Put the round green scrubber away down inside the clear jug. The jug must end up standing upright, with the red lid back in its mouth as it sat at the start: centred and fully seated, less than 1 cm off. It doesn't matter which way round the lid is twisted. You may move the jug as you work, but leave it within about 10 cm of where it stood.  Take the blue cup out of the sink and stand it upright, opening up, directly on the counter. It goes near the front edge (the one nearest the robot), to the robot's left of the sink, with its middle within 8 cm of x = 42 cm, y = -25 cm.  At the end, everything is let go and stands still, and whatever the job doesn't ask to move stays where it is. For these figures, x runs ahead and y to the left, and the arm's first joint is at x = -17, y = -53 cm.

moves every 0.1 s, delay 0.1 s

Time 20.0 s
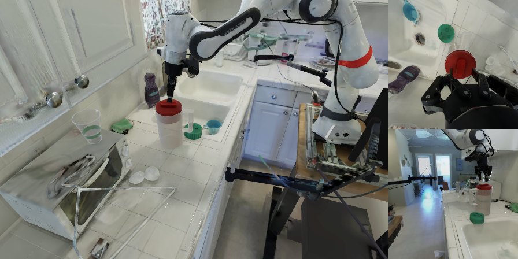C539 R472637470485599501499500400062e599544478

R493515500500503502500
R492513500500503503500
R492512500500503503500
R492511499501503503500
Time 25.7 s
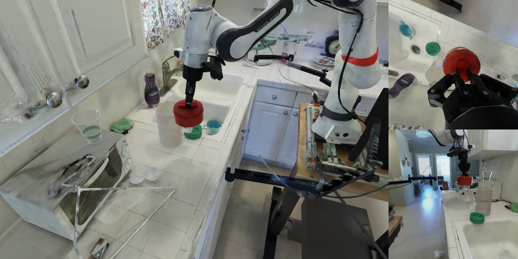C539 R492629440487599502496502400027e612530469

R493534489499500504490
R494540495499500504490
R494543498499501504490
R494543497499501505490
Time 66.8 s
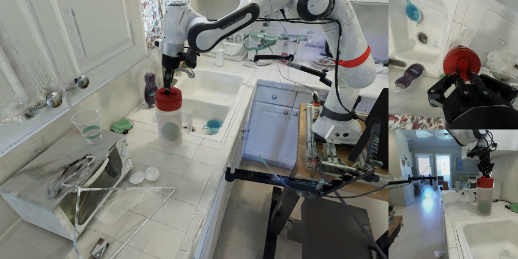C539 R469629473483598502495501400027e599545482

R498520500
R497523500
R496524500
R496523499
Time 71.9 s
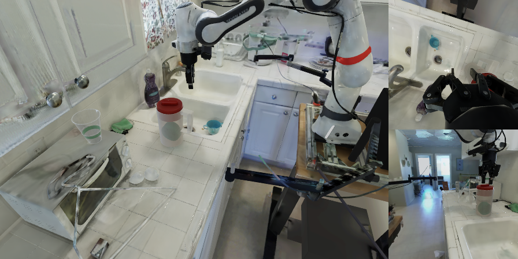C539 R497635500509599505491506401054e607538489

R534499521497499494500
R536499522497499493500
R540500525497500492500
R533499519497500495500
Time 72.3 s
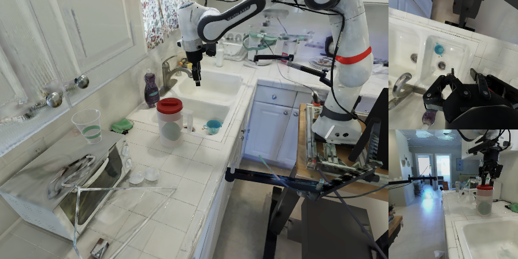C539 R507635509518598506491508401054e610536491

R532502520496500495500
R534505521496499494500
R538507525496499493500
R530506519497499495500
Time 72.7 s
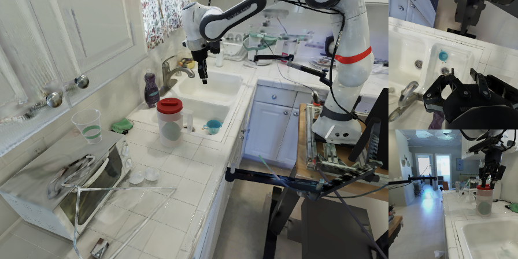C539 R516637517525597505490508401054e612536493

R527512519497499495500
R526519519497499495500
R528525522498499495500
R521522518498499496500
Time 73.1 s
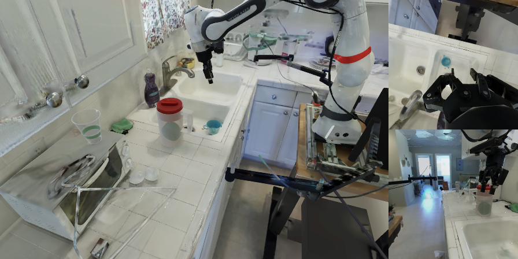C539 R524641524531595504489508401054e612536495

R515530517498498497500
R509537516498498499500
R506545516498498499500
R502538514e490512507
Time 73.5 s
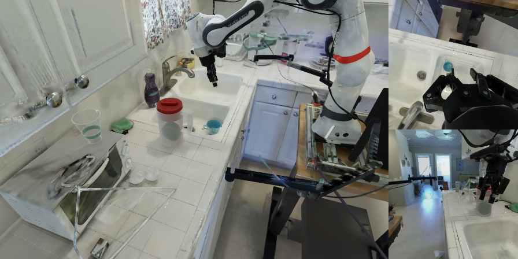C539 R529647528536593504488508401054e611538497

R498542512498498502500e488515507
R494544511499497503500
R492548508499497503500
R492540506499497503500
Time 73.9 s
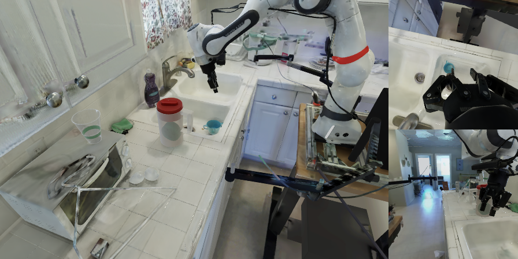C539 R530661532537593503488508401054e608543500

R491542507499497503500
R490543508500498503500
R489548510500498503500
R489540509500498503500
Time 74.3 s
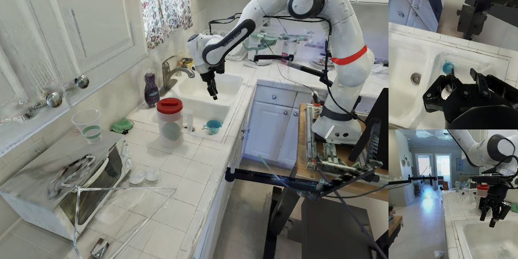C539 R530672533537593503490507401054e604548502

R487542509500499503500
R486544510500499503500
R486549511500499503500
R487541510
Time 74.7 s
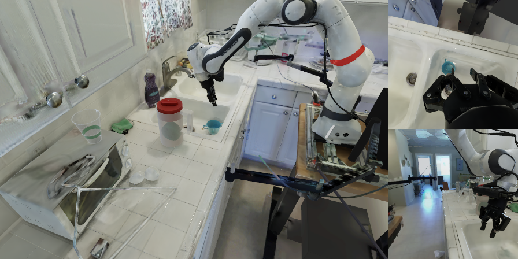C539 R530683535537593503490507401054e601554505

R487544510
R486545510501500503500
R485550511501500503500
R486541509501500503500
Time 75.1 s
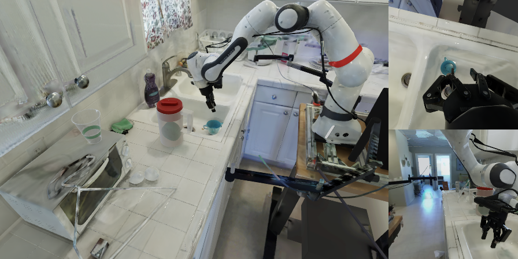C539 R529695536537593502490506401054e597562507

R486543510501500503500
R486542510501500503500
R487540510501500503500
R487538510501500503500
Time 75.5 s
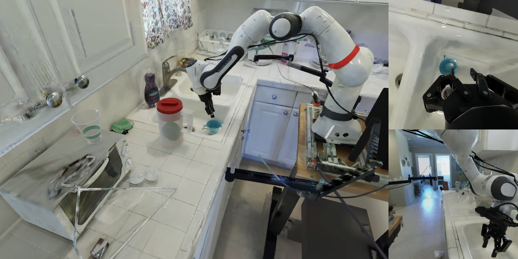C539 R528706538538593502490506401054e594570508

R488533509501499503500
R488528508501499503500
R488523507501499503500
R489520507501499503500
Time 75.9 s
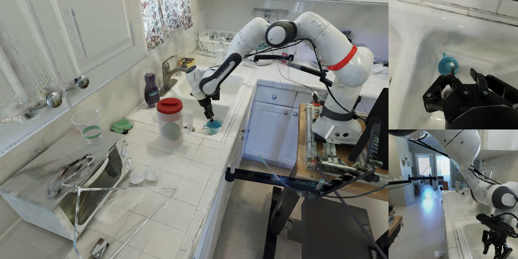C539 R527713539538593502490506401054e592577509

R489518507501499503500
R490517507501499503500
R491517507501499503500
R492517506501499503500
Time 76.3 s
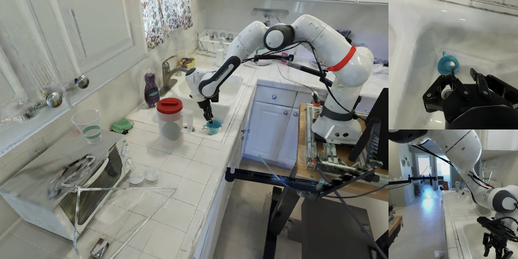C539 R527716539538593502489506401054e592580509

R492514506501498503500
R492511505501498503500
R492509505501498503500
R492507504501498503500
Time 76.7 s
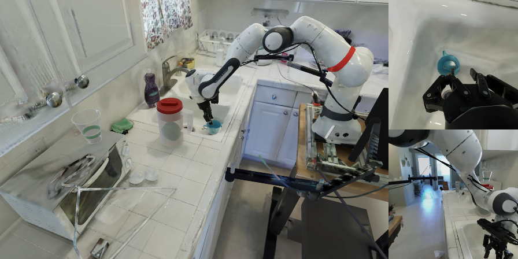C539 R527718540538593502489506401054e591582509

R492507504501498503500
R493507504501499503500
R495506503
R497505502
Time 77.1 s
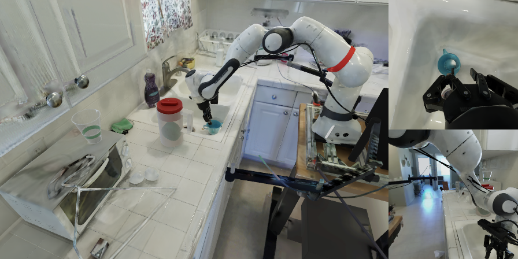C539 R525719541536593503490507401054e591583509

R498502501
hold
hold
hold
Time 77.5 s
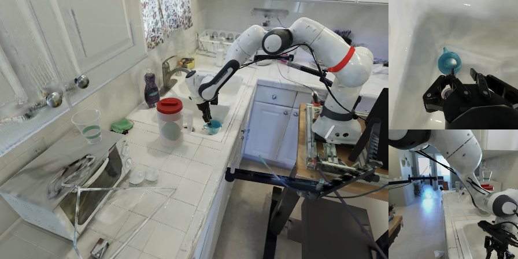C539 R525720541535594504490508401054e591584509

hold
R501500498
R501500498
R501500498
R501500498
R501500498
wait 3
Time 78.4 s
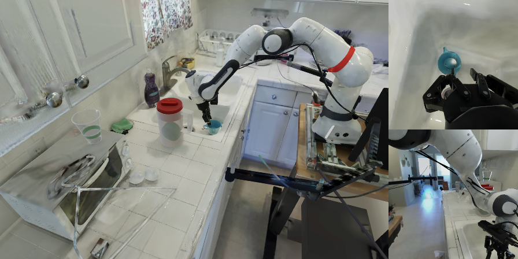C539 R524720541535594503490507401054e591584509

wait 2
R504506500
R506512500
R510522500
R512529500
R509525500
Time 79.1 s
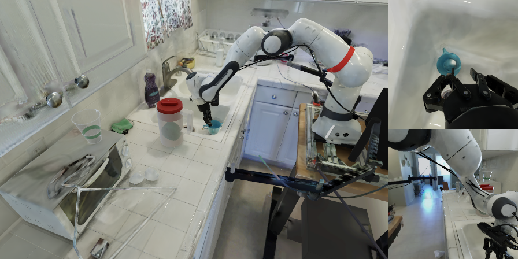C539 R527724541536593502490507401054e591586509

R508523500
R506519501
R505516502
R503513502
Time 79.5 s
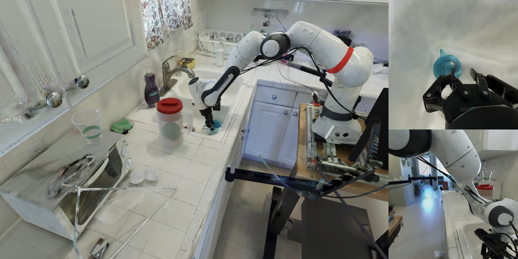C539 R529731540536593502490506401054e590589510

R502511503
R501510503
R501510503
R501510503
